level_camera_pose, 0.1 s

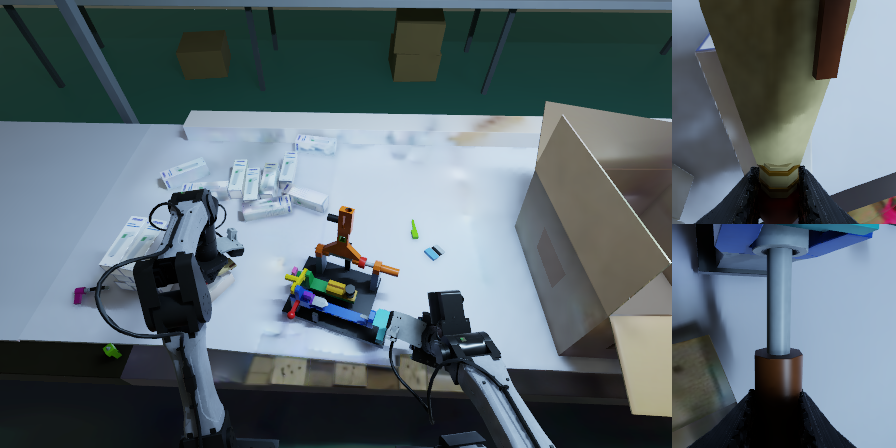R 185 784 294, -12 89 44, 32 -38 87, 20. L -342 795 456, -16 97 -20, 72 -3 -69, 20. Camera 872, -1 78 62, 100 1 0
R546696324488589544532462587020 L414699364484597480572497431020

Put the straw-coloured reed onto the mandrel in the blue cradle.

R549696323489592539532466589000 L423689366485598489581506442000
